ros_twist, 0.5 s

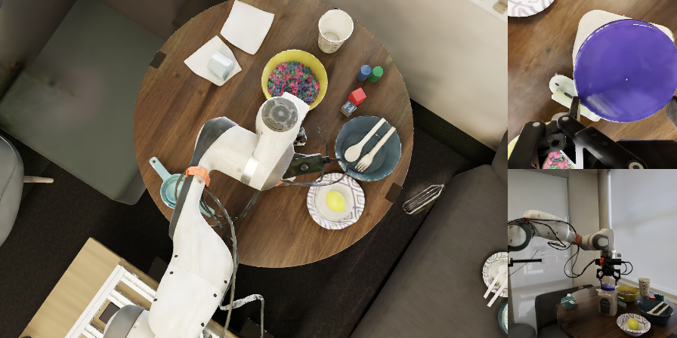R 578 65 153, 0 0 -100, -73 69 0, 86. Camera 346 -30 1481, 12 8 -99, 55 -83 0

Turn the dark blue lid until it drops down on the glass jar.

twist: {linear: {x: 0.009, y: -0.009, z: -0.012}, angular: {x: 0.06, y: -0.06, z: -0.40}}
gripper: {position: 0.074}
